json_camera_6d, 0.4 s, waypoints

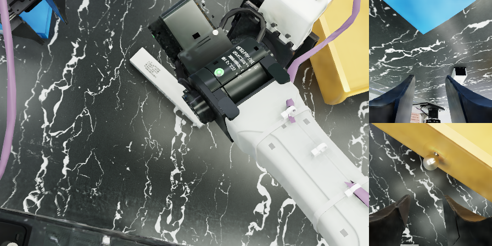R 121 -102 665, 58 -48 66, 75 64 -19, 46. L -199 -144 711, 8 25 96, 71 -69 12, 40. Camera 767, 0 -13 -99
{"right": {"position": [0.121, -0.102, 0.665], "rotation": [0.333, -0.603, -0.725, 0.746, 0.638, -0.188], "gripper": 0.046}, "left": {"position": [-0.199, -0.144, 0.711], "rotation": [-0.695, -0.680, 0.235, 0.715, -0.688, 0.122], "gripper": 0.040}}

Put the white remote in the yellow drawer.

{"right": {"position": [0.082, -0.095, 0.666], "rotation": [0.147, -0.697, -0.701, 0.952, 0.292, -0.090], "gripper": 0.046}, "left": {"position": [-0.200, -0.144, 0.711], "rotation": [-0.695, -0.680, 0.235, 0.715, -0.688, 0.123], "gripper": 0.042}}
